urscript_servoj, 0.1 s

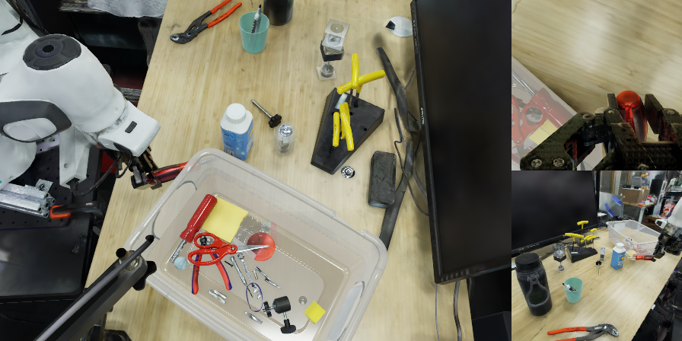R joints -33 -1 10 -172 -30 183 -6, 335 -95 78, 18 -8 -98, -18 98 -11, 32. Camera 517 -466 815, 3 45 -89, 100 -6 0
servoj([-0.5716, -0.0259, 0.1659, -3.0027, -0.5297, 3.1978, -0.1053])
rq_move(163)

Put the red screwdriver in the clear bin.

servoj([-0.2227, -0.1465, -0.1094, -3.0088, -0.2407, 3.0349, -0.5213])
rq_move(254)
